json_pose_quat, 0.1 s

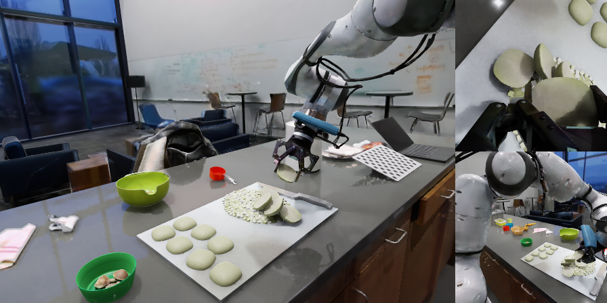R 528 -145 135, 0 63 -77, 77 49 40, 64. Camera 51 507 429, 73 -64 -26, -67 -74 -4
{"arm": {"position": [0.528, -0.145, 0.135], "rotation": [0.143, -0.404, -0.851, -0.304], "gripper": 0.064}}

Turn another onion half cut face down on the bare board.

{"arm": {"position": [0.523, -0.145, 0.138], "rotation": [0.147, -0.408, -0.852, -0.295], "gripper": 0.048}}
